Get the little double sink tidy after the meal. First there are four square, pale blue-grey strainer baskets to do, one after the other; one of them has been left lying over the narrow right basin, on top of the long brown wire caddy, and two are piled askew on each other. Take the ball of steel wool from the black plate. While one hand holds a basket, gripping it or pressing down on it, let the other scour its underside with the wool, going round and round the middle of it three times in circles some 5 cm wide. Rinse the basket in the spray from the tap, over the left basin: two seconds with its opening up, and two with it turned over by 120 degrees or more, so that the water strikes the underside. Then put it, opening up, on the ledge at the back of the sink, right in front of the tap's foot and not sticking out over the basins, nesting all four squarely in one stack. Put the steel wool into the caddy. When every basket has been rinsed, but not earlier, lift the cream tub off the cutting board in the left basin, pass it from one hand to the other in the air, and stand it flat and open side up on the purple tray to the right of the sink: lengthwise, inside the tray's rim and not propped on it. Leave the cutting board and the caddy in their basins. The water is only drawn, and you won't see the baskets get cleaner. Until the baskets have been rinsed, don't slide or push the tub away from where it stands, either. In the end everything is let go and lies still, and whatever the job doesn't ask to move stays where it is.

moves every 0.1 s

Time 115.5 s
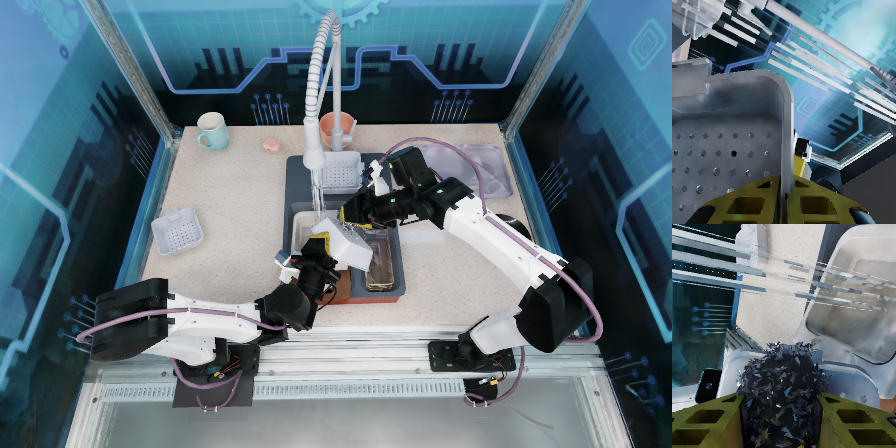C559 R504674354418557506557579524031 L496670347527491596450413506003

R498478465497499499490
R514493463495499498490
R522501463495499498490
R528520474495499497490 L500502500
R531534484494499497490 L500503500
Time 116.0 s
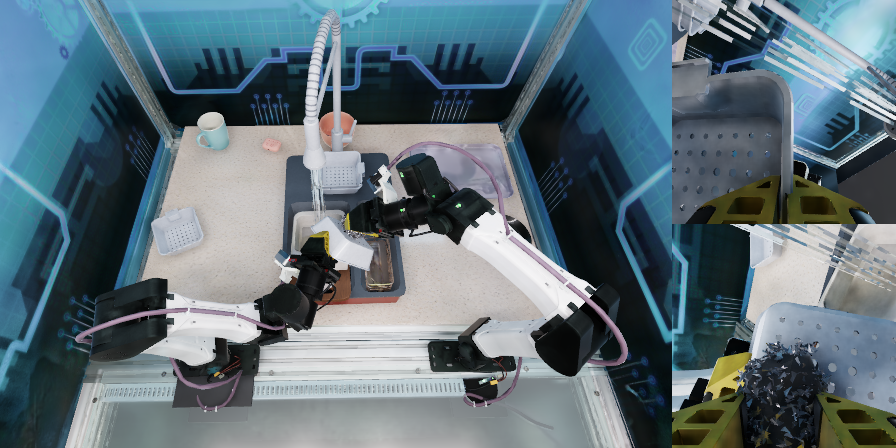C559 R509670346417556508556579525031 L496669347527491596449414506003

R523533489494498497490 L500503500
R513532499495497498490 L500503500
R504527507498495499490 L500503500
R494522513499495500490 L500503500
R487521518498496499490 L500503500
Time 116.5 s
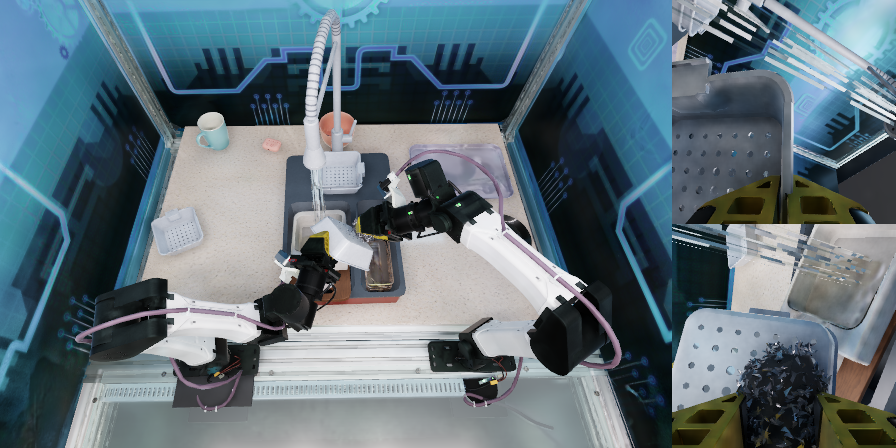C559 R513680350419558506558579520031 L495669347527491596449414506003

R481510513499496500490 L500502500
R480498509501496501490
R479489505502496502490
R480488502502496502490
R482490502501497501490
